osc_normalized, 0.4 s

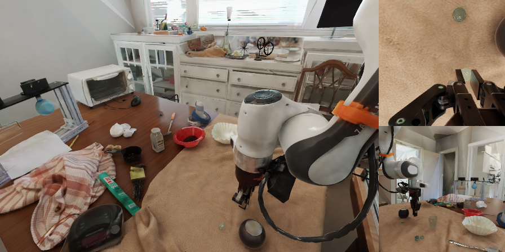R 437 150 41, -1 -3 -100, 13 99 -3, 17. Camera 387 525 529, 45 -72 -52, -86 -52 -3

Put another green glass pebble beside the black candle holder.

[-0.001, -0.001, -0.039, 0.002, 0.002, 0.004, 0.99]
